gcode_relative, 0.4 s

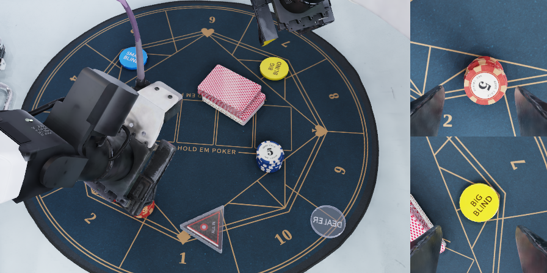R 510 -83 100, 52 24 -82, 40 -92 -1, 62. L 240 131 68, 47 -33 -82, -59 -81 -1, 58. Camera -127 16 731, 56 2 -83, 4 -100 0

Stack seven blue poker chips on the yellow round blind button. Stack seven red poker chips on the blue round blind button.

T1 G91 G1 X-47.5 Y3.6 Z2.0 A0.0 B-0.1 C3.1 S63.1
T2 G91 G1 X-1.2 Y-3.5 Z-10.1 A0.3 B0.4 C-0.1 S57.6
